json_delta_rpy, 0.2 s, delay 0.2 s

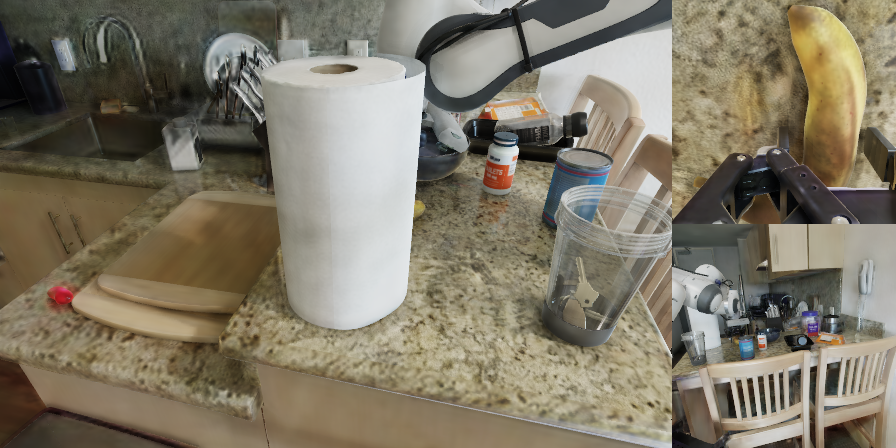R 713 185 13, 10 13 -99, -77 64 1, 59. Camera 258 589 369, 69 -50 -53, -60 -80 -3

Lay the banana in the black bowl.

{}
